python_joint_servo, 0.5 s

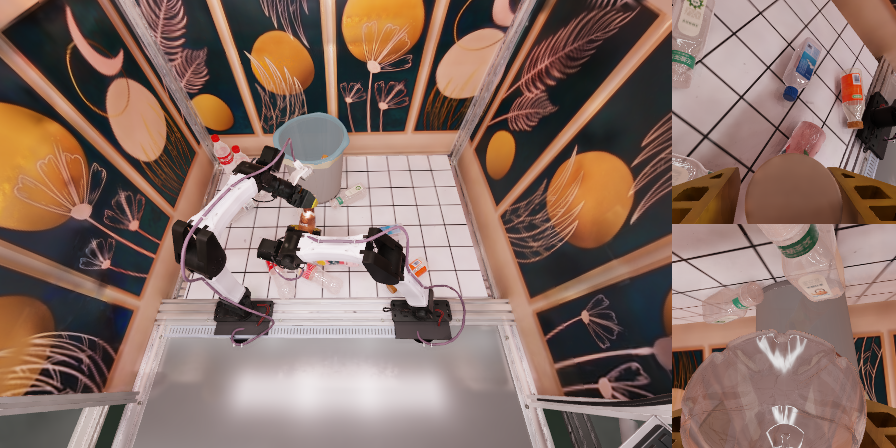R joints 78 122 101 -61 59 -96, 242 82 164, 85 -13 -50, 18 98 6, 55. L joints -21 94 86 -56 42 11, 308 63 238, 5 -74 -67, -70 -51 50, 48. Camera -211 -42 954, 51 3 -86, 0 -100 -3
right.servo_j([1.362, 2.125, 1.763, -1.057, 1.037, -1.680])
right.gripper.move(0.055)
left.servo_j([-0.365, 1.637, 1.507, -0.978, 0.738, 0.197])
left.gripper.move(0.048)

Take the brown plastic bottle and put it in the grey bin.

right.gripper.move(0.049)
left.servo_j([-0.370, 1.630, 1.513, -0.975, 0.738, 0.200])
left.gripper.move(0.027)
